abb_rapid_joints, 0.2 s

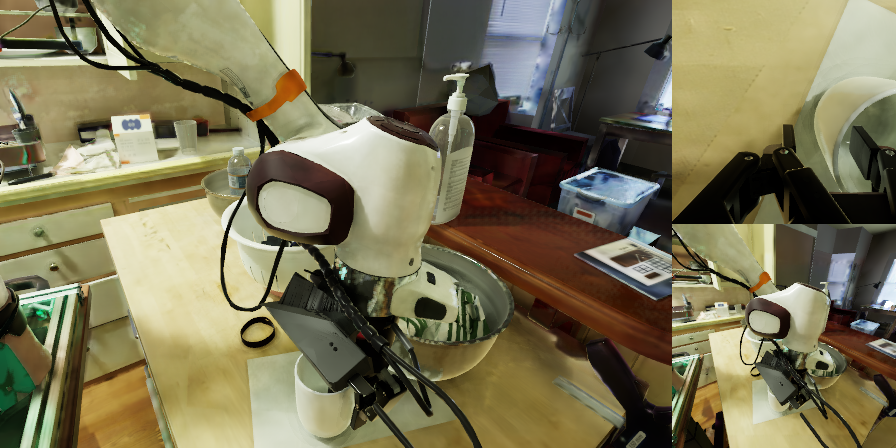R joints 0 21 -35 -123 11 135 -52, 442 -319 73, -11 -1 -99, -17 99 0, 45. Camera 278 -590 494, 40 79 -47, 90 -43 4
MoveAbsJ [0.3,20.7,-35.2,-123.2,11.4,135.2,-52.1], vmax, fine, tool0;
g_MoveTo 45.3;

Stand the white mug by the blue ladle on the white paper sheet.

MoveAbsJ [0.9,19.5,-35.9,-122.9,10.3,133.8,-51.1], vmax, fine, tool0;
g_MoveTo 45.7;
